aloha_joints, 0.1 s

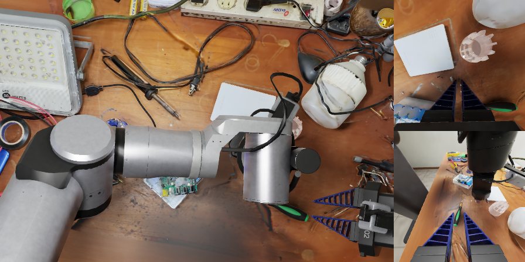R joints -54 -85 99 -101 3 -42 -52, 229 -184 110, 0 87 -50, 100 0 0, 25. L joints -67 10 -75 -77 47 76 26, 324 -79 13, 20 -7 -98, -35 -94 0, 14. Camera 182 24 1011, 17 3 -99, 15 -99 0
[-1.162, 0.182, -1.312, -1.340, 0.817, 1.335, 0.451, 0.13, -0.943, -1.488, 1.727, -1.763, 0.050, -0.728, -0.900, 0.24]

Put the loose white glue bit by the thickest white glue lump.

[-1.170, 0.196, -1.304, -1.371, 0.826, 1.350, 0.440, 0.19, -0.943, -1.488, 1.727, -1.763, 0.050, -0.728, -0.900, 0.24]
